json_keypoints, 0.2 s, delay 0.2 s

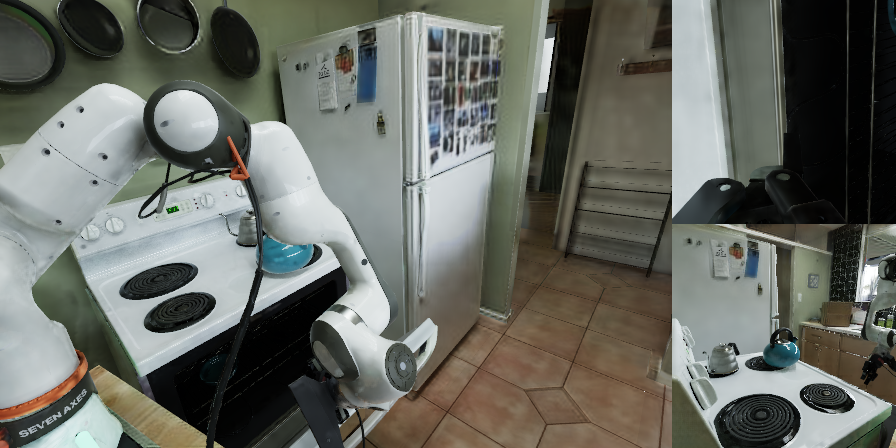R 353 -212 209, 16 71 -69, 21 66 72, 50. Camera -76 -599 837, 78 51 -36, 52 -85 -8
{"arm": {"points": [334.0, -296.6, 291.9, 345.8, -235.0, 183.8, 360.8, -189.0, 234.3]}}

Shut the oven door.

{"arm": {"points": [339.0, -421.1, 205.7, 355.5, -352.5, 102.5, 365.6, -309.3, 156.5]}}
